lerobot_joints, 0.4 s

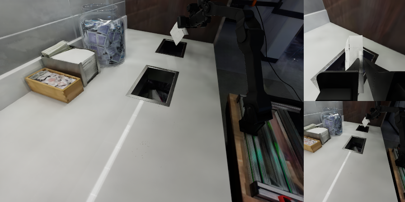R joints -52 131 127 -29 -2 -1, 400 -504 156, 54 -65 -54, -77 -64 1, 7. Camera 287 504 398, 20 -72 -67, -94 -33 8
{"j1.pos": -51.9, "j2.pos": 130.8, "j3.pos": 127.0, "j4.pos": -28.7, "j5.pos": -1.5, "j6.pos": -1.2, "grip.pos": 8}

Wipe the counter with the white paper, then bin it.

{"j1.pos": -49.1, "j2.pos": 135.6, "j3.pos": 125.9, "j4.pos": -27.0, "j5.pos": 0.9, "j6.pos": 0.3, "grip.pos": 0}
